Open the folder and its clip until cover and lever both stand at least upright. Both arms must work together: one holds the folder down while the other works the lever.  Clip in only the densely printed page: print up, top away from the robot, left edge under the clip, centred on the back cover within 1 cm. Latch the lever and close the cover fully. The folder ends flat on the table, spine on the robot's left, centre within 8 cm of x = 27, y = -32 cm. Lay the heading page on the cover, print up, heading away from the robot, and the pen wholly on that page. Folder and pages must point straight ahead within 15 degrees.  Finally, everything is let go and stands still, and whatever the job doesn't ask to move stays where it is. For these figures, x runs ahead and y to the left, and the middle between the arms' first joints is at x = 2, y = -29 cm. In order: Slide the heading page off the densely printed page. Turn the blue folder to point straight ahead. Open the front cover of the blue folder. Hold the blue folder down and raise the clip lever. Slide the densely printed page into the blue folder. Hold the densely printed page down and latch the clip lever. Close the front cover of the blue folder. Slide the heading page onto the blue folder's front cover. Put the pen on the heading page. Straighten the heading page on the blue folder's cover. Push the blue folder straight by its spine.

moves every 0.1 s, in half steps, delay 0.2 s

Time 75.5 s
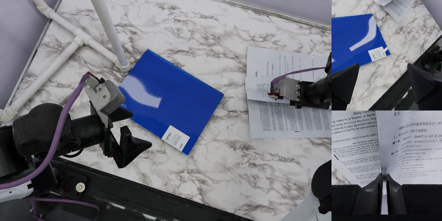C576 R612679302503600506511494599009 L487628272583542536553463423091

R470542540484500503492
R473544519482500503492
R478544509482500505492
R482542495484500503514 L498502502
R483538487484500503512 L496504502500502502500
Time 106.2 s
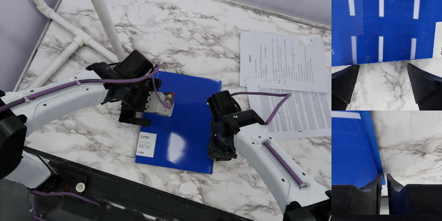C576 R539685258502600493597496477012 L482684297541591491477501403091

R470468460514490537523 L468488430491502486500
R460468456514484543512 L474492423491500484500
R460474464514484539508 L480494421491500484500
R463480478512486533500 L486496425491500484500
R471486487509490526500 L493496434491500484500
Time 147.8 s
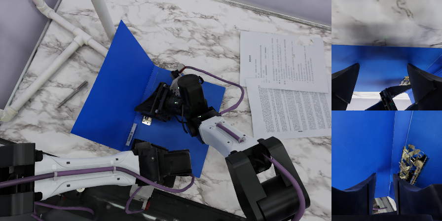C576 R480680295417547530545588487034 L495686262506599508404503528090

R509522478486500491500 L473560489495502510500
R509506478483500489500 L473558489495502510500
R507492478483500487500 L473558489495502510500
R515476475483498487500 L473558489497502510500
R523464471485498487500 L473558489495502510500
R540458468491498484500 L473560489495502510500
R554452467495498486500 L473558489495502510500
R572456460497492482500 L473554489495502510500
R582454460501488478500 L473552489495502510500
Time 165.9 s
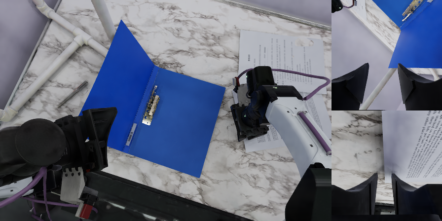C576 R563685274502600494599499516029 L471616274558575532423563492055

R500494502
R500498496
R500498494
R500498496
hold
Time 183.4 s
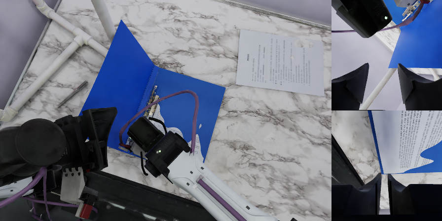C576 R511675252502600499541500591014 L471616274558575532423563492055

R549508523500560500500
R549508523500560500500
R549508523500560500500
R547508526500560500500
R545508526500560500500
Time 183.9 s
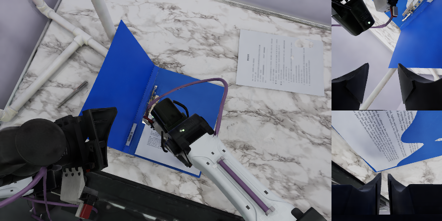C576 R520675258502600498569500572014 L471616274558575532423563492055

R545508526500560500500
R545510526500560500500
R543510528500560500500
R542508530500560500500
R542506532502560500500
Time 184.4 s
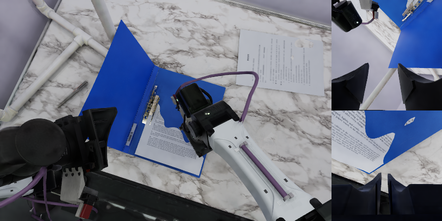C576 R529676263502600498590499544014 L471616274558575532423563492055

R540504534502560500500
R538502538504560500500
R538500542506560500500
R532506544504560500500
R526510545504558500500
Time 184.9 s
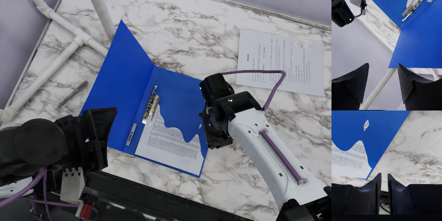C576 R539677268502600495600498508014 L471616274558575532423563492055

R516510539504544500500
R510512534506536500500
R504510532506530500500
R506508534506528500500
R508510536506526500500
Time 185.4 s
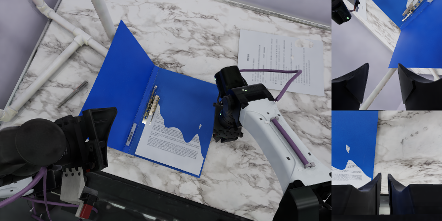C576 R542680272501600494599498483014 L471616274558575532423563492055

R508508532506522500500
R508506530506518500500
R508506530506516500500
R508506530506514500500
R507504526506512500500
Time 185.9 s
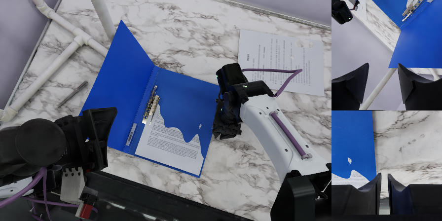C576 R542682275501600494597497474014 L471616274558575532423563492055

R507500520506508500500
R507498518506508500500
R507496518506506500500
R507496518506506500500
R507496516506506500500
R507496514504506500500
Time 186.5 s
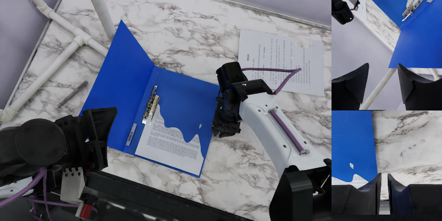C576 R542683277501600495596497472014 L471616274558575532423563492055

R505498510
R502498506
hold
hold
R500504496
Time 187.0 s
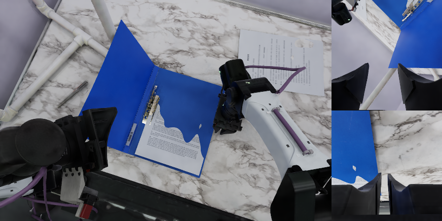C576 R543682279501600497595499469014 L471616274558575532423563492055

R500502496
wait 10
R502504498
R502506498
R500512498
R500518496
R498520498500500500500
R496522496
R492518498
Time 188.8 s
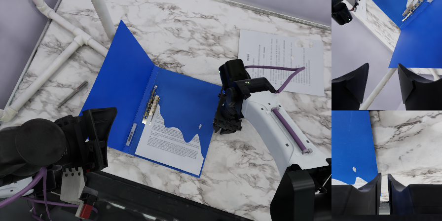C576 R543683279501600497595498469014 L471616274558575532423563492055

R488514499
R486510499
R484508499
R486506501
R488504501
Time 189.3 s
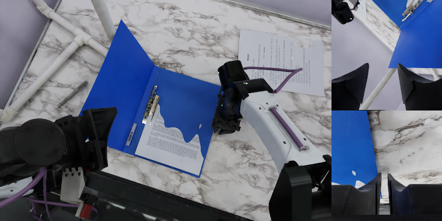C576 R543685279501600497595498468014 L471616274558575532423563492055

R490504503
R490502503
R490502503
R492502502
R494500502
R498500502
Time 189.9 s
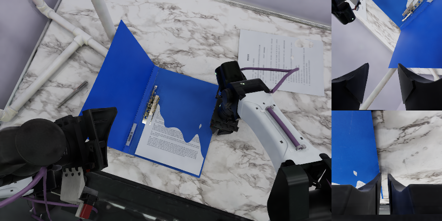C576 R541685279501600496595498468014 L471616274558575532423563492055

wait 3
R498500500
R496500502
R494500502
R490500505
R490498505
R492496506
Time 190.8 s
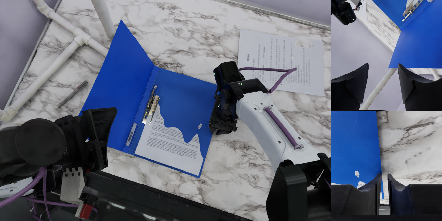C576 R541686279501600497595498469014 L471616274558575532423563492055

R496494506
R498494506
R498496506
R498496506
R498496504
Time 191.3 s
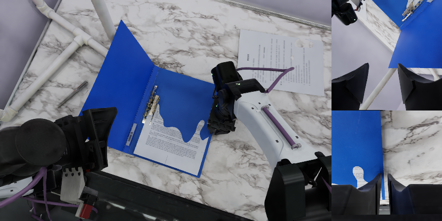C576 R540686279501600497595498469014 L471616274558575532423563492055

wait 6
R500498500
R502496498
R506484498 L500500498
R510474497
R504458502502500506500 L498500498
R498444506505500510500
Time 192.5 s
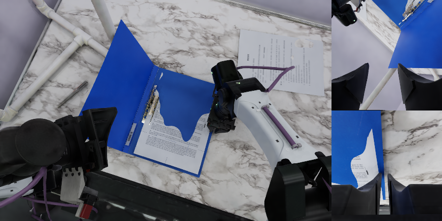C576 R540685280501600498595498468014 L471616274558575532423563492055

R481442517509500524500 L500504496
R465440528514498535500 L502508494498502502500
R450442539518498547504 L517524489495506510512
R438444549521498553500 L533542484493512518512
R435448551523496555507 L549560479489518529520
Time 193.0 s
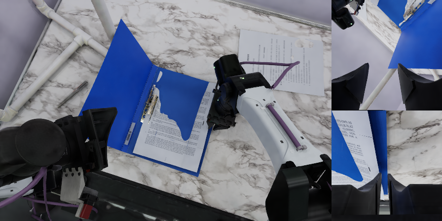C576 R537680283491600499594508467015 L471616274558575532423563493058

R433452560525496555500 L559574477488522535512
R443460553524496547500 L553564477487520529509
R445466555524496547500 L551556471487522527512
R445476559524498547500 L550548469487524523512
R453480555522498543500 L549538471489522521508
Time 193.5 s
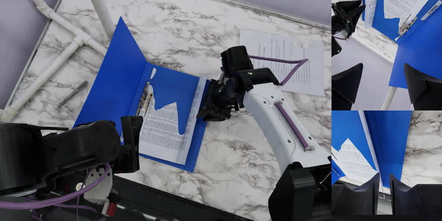C576 R527675290466594507588535468021 L481630271543588522411545496081

R449486557520498545507 L547548472489526525500
R445490561519500549507 L542556470491528528500
R455490550516500541505 L529542472493524522500
R451486555518500545500 L521554473495528526500
R447480559521500549500 L513558473496530530500
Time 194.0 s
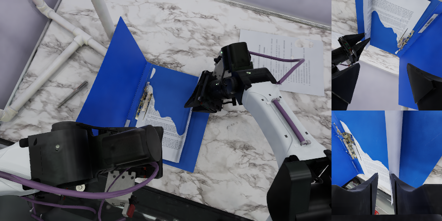C576 R519674297447584514579554472027 L489640268530594513405530504089

R457480550520498543500 L509546478497526524500
R455484552518498545507 L507562476498528530500
R451482553520498547507 L505566476498528532500
R460482544518498541505 L501554478497524526500
R468482538516498535500 L499568482497522526500
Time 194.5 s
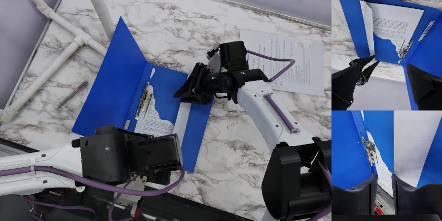C576 R510674306430568521563573475033 L492652265515599508403513519089

R473482529516498531500 L495572484499520520500
R481484521513498525500 L493560486499516516500
R487488513511496519500 L489578489499512514500
R492494502507496514500 L492582492501508510500
R496498496505496510500 L492570494500506508500
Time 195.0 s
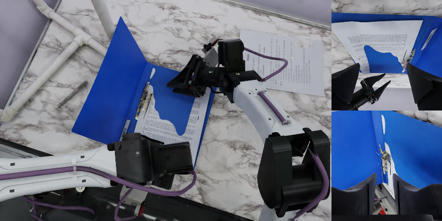C576 R505672313421556527552583480033 L493664263504600506404503528089

R498500494503496510500 L494572494500506506500
R498502492502494508500 L498570494500506502500
R500502492502496506500 L494566494
R502504494 L492562494500504504500
R504502498 L496548494
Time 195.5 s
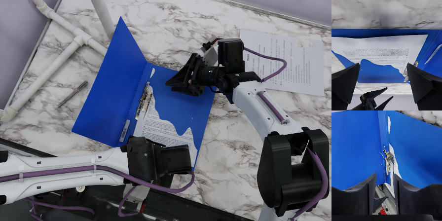C576 R504671313419553526549585481033 L493676263504600506404502528089

L496538494
R502496504 L492534494500504506500
L488530495500504506500
R498500504 L484530493500504508500
R494500504500500498500 L482530493500504508500
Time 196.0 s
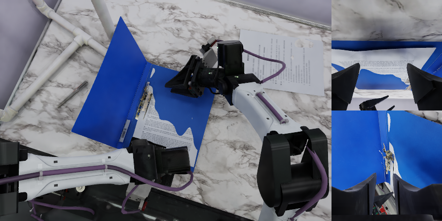C576 R504672312418551525548586482033 L494683263505600506404503529089

R479506511500500492500 L482532493498504508500
R467512518497500488500 L480534493498504508500
R467510520497500488500 L480530493498504508500
R463510516497502488500 L480530493500504508500
R469510512495502490500 L482532493500504508500
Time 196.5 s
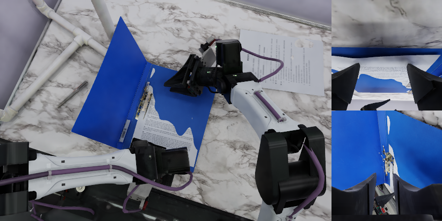C576 R501673314419552525549585483033 L494686262506600506404504529089

R473510513495504490500 L480536493501504510500
R475510515495504490500 L480538493499502510500
R479506511496504492500 L480540493497502510500
R479504511498504492500 L480546493497502510500
R481504511498504494500 L480550491494502508500
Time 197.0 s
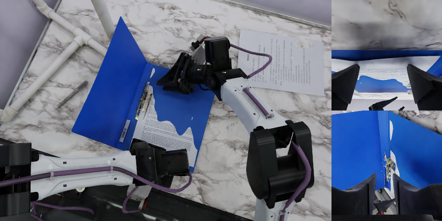C576 R497675315420555524552584482033 L494686262505600508405503530089

R479504513498504494500 L479556489494502508500
R481502511498504494500 L479556489494502508500
R483500511500504494500 L479558489492500508500
R487498511500504494500 L479560489492500508500
R491496511 L479558489490500509500
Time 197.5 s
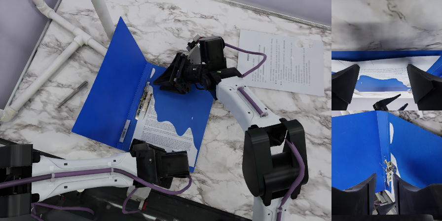C576 R494676315420556523552583481033 L494687262505599510405502531089

R491496511 L479558489490500509500
R493496510 L479558489490500509500
R492496508 L479558489490500509500
R492498506 L479558489490500509500
R496502502 L479558489490500509500
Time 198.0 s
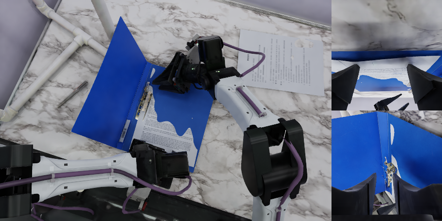C576 R494676316421556524553583481033 L494687262505599510405502531089

R500504498 L479558489490500509500
L479558489490500509500
L479558489490500509500
L479558489490500509500
L479558489490500509500
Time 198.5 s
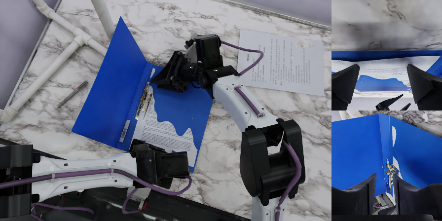C576 R493676317422558525554582480033 L494687262505599510405502531089

R498500502 L479558487490500509500
R494500504 L477558487490500509500
R486500509500498502500 L477558483490500509500
R481500511 L477558483490500509500
R477500511 L475558481490500509500
R476498507 L475558479488500509500
R478498507500496500500 L475558479488500509500
R480498509 L475558479486500509500
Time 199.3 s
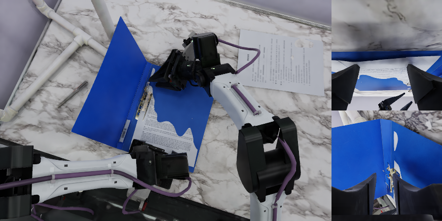C576 R490677319422557524554582480033 L494687262506599512405502531089

R486498507 L475558479486500509500
R490500503 L475558479485500511500
R492500500 L475558479485500511500
R492500500 L475558479485500511500
R494498500 L475558479485500511500
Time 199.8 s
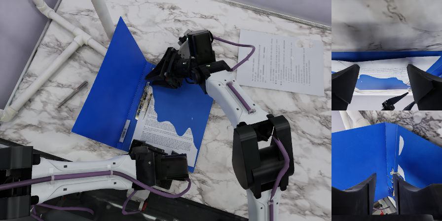C576 R488677320422557523554582481033 L494687262506599513405502531089

R494498500 L475558479485500511500
R496498500 L475558479485500511500
R496498500 L475558479485500511500
R496498500 L475558479485500511500
L475558479485500511500
L475558479485500511500
L475558479485500511500
L475558479485500511500
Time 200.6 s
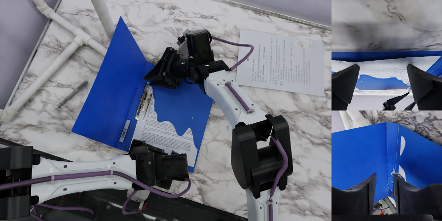C576 R487677320422558523554582481033 L494687262506599513405502531089

L475558479485500511500
R498500502 L475558479485500511500
R498502504 L475558479485500511500
R494504504 L475558479485500511500
R490508505 L475558479485500511500
R490512505 L475558479485500511500
R490514503 L475558479485500511500
R494512502 L475558479485500511500
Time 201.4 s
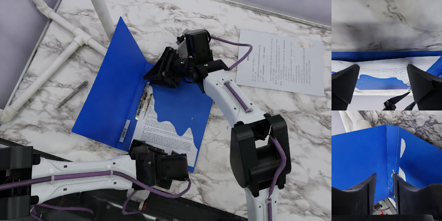C576 R486678320422558523554582481033 L494687262506599513405502531089

R496510504 L475558479485500511500
R498504506 L475558479485500511500
R498502506 L475558479485500511500
R498500506 L475558479485500511500
R496496506 L475558479485500511500
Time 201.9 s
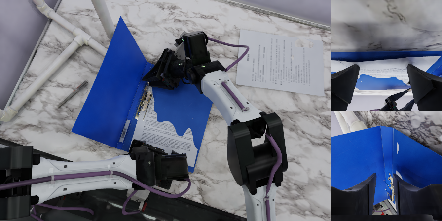C576 R486680320422558522555581479033 L494687262506599513405502531089

R498496506 L475558479485500511500
R498496506 L475558479485500511500
R498498504 L475558479485500511500
L475558479485500511500
L475558479485500511500
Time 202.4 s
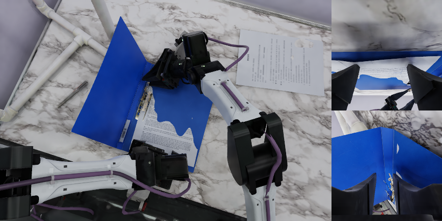C576 R486680321422558523555581480033 L494687262506599513405502531089

L475558479485500511500
L475558479485500511500
R500502496 L475558479485500511500
R500504496 L475558479485500511500
R500504496 L475558479485500511500
R500504496 L475558479485500511500
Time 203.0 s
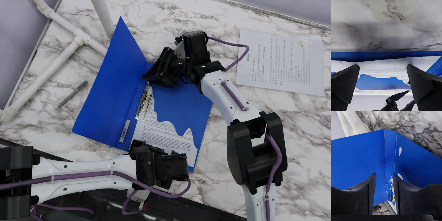C576 R485679321421557524554582482033 L494687262506599513405502531089

R502504498 L475558479485500511500
R502502498 L475558479485500511500
R502502498 L475558479485500511500
R502502498 L475558479485500511500
R502502498 L475558479485500511500
R502502498 L475558479485500511500
R502502498 L475558479485500511500
L475558479485500511500
R502502498 L475558479485500511500
R502502498 L475558479485500511500
R502502498 L475558479485500511500
L475558479485500511500
R500502498 L475558479485500511500
R498502498 L475558479485500511500
R492502500 L475558479485500511500
R486502503 L475558479485500511500
R482500503500500502500 L475558477485500511500
R480498503502498506500 L475558479485500511500
R482488505505498512500 L475558479485500511500
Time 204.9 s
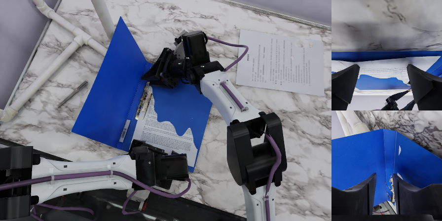C576 R485680321422558523554582481033 L494687262506599513405502531089

R484480507509500518500 L475558479485500511500
R488474505511498523500 L475558479485500511500
R490468501511498527500 L475558479485500511500
R490454505515498527500 L475558479485500511500
R494450504515498525500 L475558479485500511500
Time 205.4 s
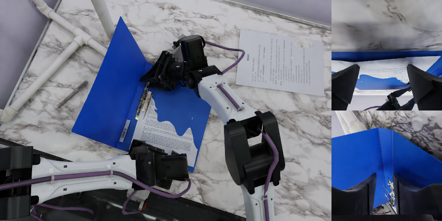C576 R483682320418553523549585480033 L494687262506599513405502531089

R498450508515498519500 L475558479485500511500
R498450508513498515500 L475558479485500511500
R498450508513498511500 L475558479485500511500
R498450508513498509500 L475558479485500511500
R498452508512498507500 L475558479485500511500
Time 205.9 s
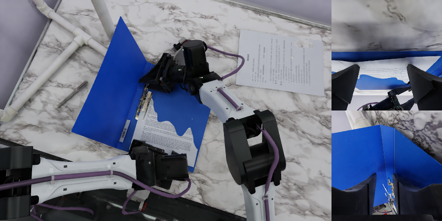C576 R482682319414545524542589481033 L494687262506599513405502531089

R498452508512498507500 L475558479485500511500
R498452508512498507500 L475558479485500511500
R500456508510498505500 L475558479485500511500
R500466508508500504500 L475558479485500511500
R498472506508500504500 L475558479485500511500
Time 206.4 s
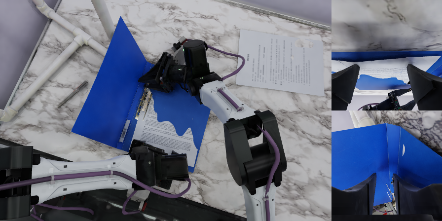C576 R482680319413544525540590483034 L494687262506599513405502531089

R498474506506498504500 L475558479485500511500
R498476506506498504500 L475558479485500511500
R498482506506500502500 L475558479485500511500
R496486506 L475558479485500511500
R496490506 L475558479485500511500
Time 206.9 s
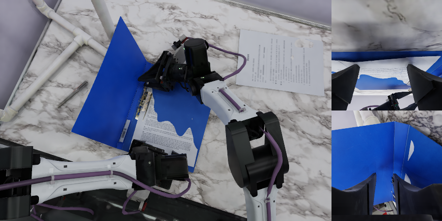C576 R482678319413543525540590484034 L494687262506599513405502531089

R498494506 L475558477485500511500
R498498504 L475558477485500511500
R498500504 L475558477485500511500
R498498504 L475558477485500511500
R498498504 L475558479485500511500
R498500504 L475558477485500511500
R498498504 L475558477485500511500
R498500504 L475558477485500511500
L475558477485500511500
L475558477485500511500
L473558477485500511500
L473558477485502511500
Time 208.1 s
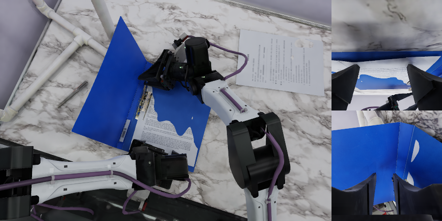C576 R482676320413541526539591486034 L494687263506599514405502531089

L473558475485502511500
L473558475483502511500
L473558475483502511500
R500500500 L473558475483502511500
R498498498500500502500 L473558475483502511500
R496494494 L473558475483502511500
R495490490500500506500 L473558475483502511500
R493486484500500506500 L473558473483502511500
R491484478500500506500 L473558473483502511500
R490482470 L472558471481502511500
R488480467 L472558471481502511500
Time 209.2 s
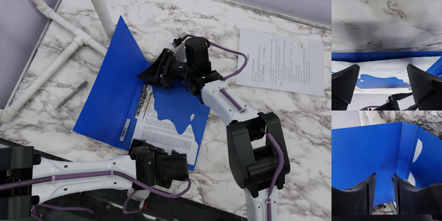C576 R482675320412539527537592488034 L494687263507599515405502531089

R488486469 L472558471481502511500
R488490471494498502500 L472558471481502511500
R491496474494498502500 L472558471481502511500
R493500476492498502500 L472558471481502511500
R493500476494498502500 L472558471481502511500
